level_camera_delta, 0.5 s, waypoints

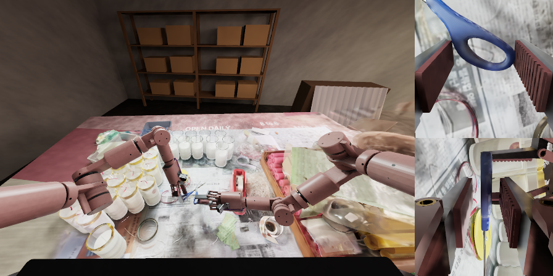R -36 605 347, -94 27 22, -21 -94 27, 20. L -116 624 375, 24 93 -26, -15 -23 -96, 46. Base. Camera 703, 0 60 80, 100 0 0

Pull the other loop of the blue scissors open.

R525487494499505498501 L500500500500500500491 B500500500
